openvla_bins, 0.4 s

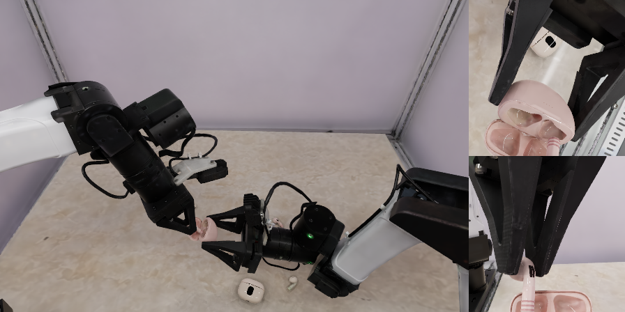R -42 140 548, -98 -17 -6, 7 -65 76, 49. L -80 117 513, 42 74 53, 45 34 -83, 13. Camera 657, 0 -75 -66

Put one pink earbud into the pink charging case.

128 128 128 128 128 128 109 128 128 128 128 128 128 26
